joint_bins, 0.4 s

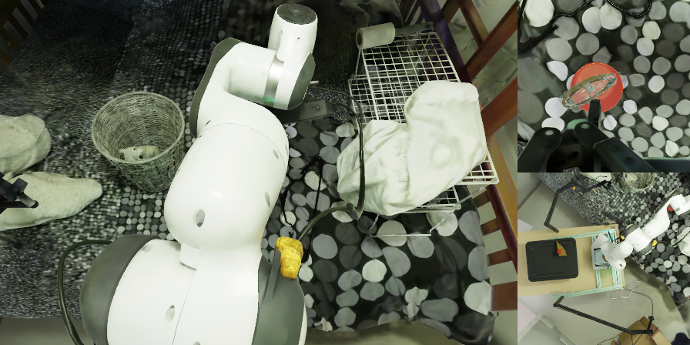R joints 30 16 0 -96 4 115 -31, 559 340 353, 0 7 -100, -86 51 4, 72. Camera 183 31 1011, 32 32 -89, 71 -71 0

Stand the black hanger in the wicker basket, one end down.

121 133 121 135 129 130 130 209
